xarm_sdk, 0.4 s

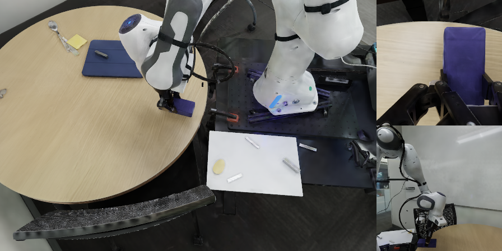R 340 68 73, -31 7 -95, 22 98 0, 44. Camera 268 542 848, 3 -45 -89, -100 -7 0
arm.set_servo_cartesian([339.8, 67.7, 72.6, 179.9, -18.3, 167.4])
arm.set_gripper_position(421)

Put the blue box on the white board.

arm.set_servo_cartesian([328.9, 94.6, 76.3, 180.0, -18.3, 179.4])
arm.set_gripper_position(34)
